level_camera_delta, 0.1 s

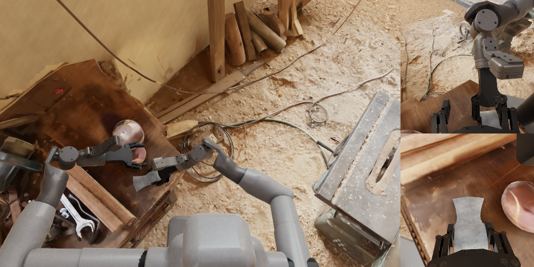R -186 1146 252, -80 55 -23, -32 -7 95, 50. L -205 1008 305, 88 44 19, 24 -7 -97, 71. Camera 1215, 1 93 36, 100 -1 0

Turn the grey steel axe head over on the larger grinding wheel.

R501500500500500500522 L500500500500500500501
